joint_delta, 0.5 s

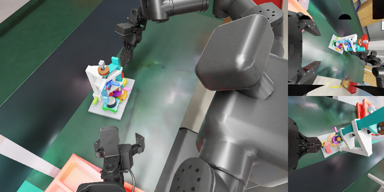R joints -64 -62 71 -98 -28 33 61, 500 -218 117, 6 47 -88, 99 -13 0, 0. L joints -43 102 -59 -153 77 27 2, 297 137 191, 40 -58 -71, -82 -57 0, 108. Camera 101 321 886, 25 -46 -85, -88 -47 0

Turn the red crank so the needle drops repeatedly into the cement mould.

R487546503546514504511500
